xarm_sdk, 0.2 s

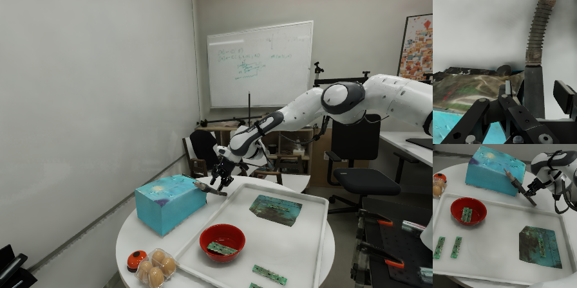R 823 -75 92, 40 31 -86, -89 36 -29, 54. Camera 302 740 590, 50 -82 -27, -86 -51 -5
arm.set_servo_cartesian([823.3, -75.4, 92.1, -161.5, 25.0, -103.8])
arm.set_gripper_position(522)

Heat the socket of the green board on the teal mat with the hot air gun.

arm.set_servo_cartesian([828.9, -66.2, 74.1, -161.5, 24.1, -101.3])
